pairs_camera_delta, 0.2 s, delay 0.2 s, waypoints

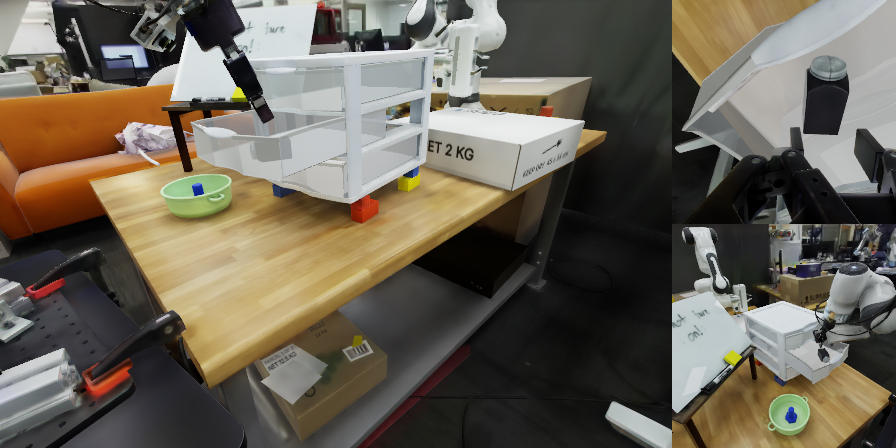R -121 -187 561, 40 77 49, -29 -40 87, 41. Camera 315, -5 -89 -46

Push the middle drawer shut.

position x=-70 y=+26 z=-43 rotation rx=-5.8 ry=-1.1 rz=+4.8 grip=-41
